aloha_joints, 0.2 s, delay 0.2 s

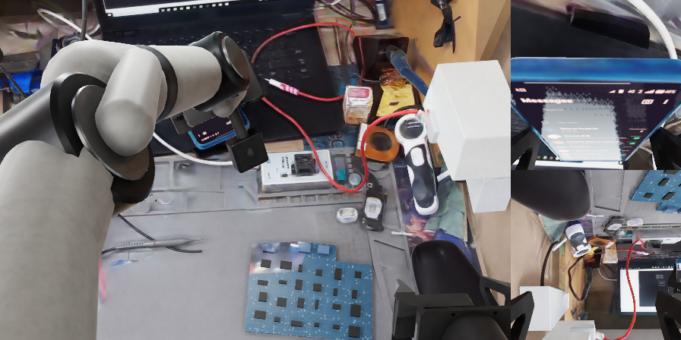R joints -61 88 -126 -138 -126 28 -50, 254 -182 127, 79 -1 -61, 3 100 2, 89. L joints -83 -7 -125 -46 -3 -1 -36, 566 63 68, 43 21 -88, -42 91 1, 79. Camera 16 38 821, 50 -4 -87, -8 -100 0
[-1.452, -0.122, -2.173, -0.800, -0.055, -0.025, -0.624, 0.87, -1.071, 1.536, -2.191, -2.406, -2.205, 0.480, -0.868, 0.99]

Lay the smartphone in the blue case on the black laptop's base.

[-1.164, -0.237, -1.977, -0.324, -0.398, -0.259, -0.585, 0.42, -1.071, 1.536, -2.191, -2.406, -2.205, 0.480, -0.868, 0.99]
